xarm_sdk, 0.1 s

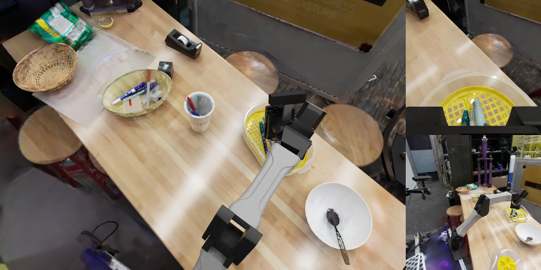R 593 9 53, 61 50 -61, 62 -79 -3, 25. Camera 157 0 786, 37 22 -90, 51 -86 0
arm.set_servo_cartesian([592.7, 9.3, 53.3, -176.9, -52.1, 35.8])
arm.set_gripper_position(285)

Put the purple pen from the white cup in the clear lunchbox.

arm.set_servo_cartesian([593.3, 11.3, 91.8, -181.3, -56.8, 40.5])
arm.set_gripper_position(280)
